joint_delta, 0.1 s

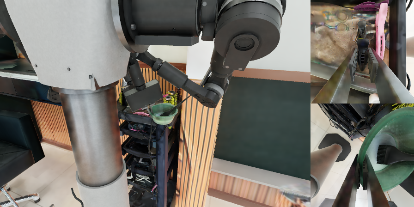R joints -49 98 15 -112 27 133 47, 248 -95 104, 27 -18 -95, 61 -72 32, 4. L joints -116 -86 155 -102 -33 86 17, 431 51 37, 0 -39 -92, -100 -1 0, 17. Camera -393 -384 462, 85 35 -40, 38 -92 -1

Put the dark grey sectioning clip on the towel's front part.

R500500500500500500500496 L507501502510503486510483
